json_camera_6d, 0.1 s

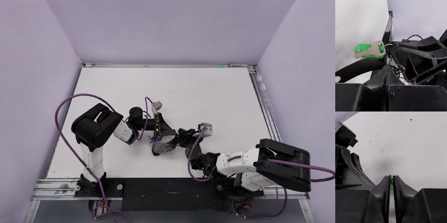R 69 87 811, -17 -75 64, 86 21 47, 3. L 26 96 819, 99 2 13, 12 -41 -90, 1. Camera 854, 0 -52 -86
{"right": {"position": [0.069, 0.087, 0.811], "rotation": [0.486, -0.630, -0.606, 0.857, 0.210, 0.470], "gripper": 0.003}, "left": {"position": [0.026, 0.096, 0.819], "rotation": [-0.036, -0.910, 0.413, 0.125, -0.414, -0.901], "gripper": 0.001}}

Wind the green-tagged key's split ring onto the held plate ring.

{"right": {"position": [0.069, 0.087, 0.811], "rotation": [0.486, -0.629, -0.606, 0.858, 0.210, 0.469], "gripper": 0.000}, "left": {"position": [0.031, 0.095, 0.819], "rotation": [-0.038, -0.911, 0.411, 0.122, -0.413, -0.902], "gripper": 0.000}}
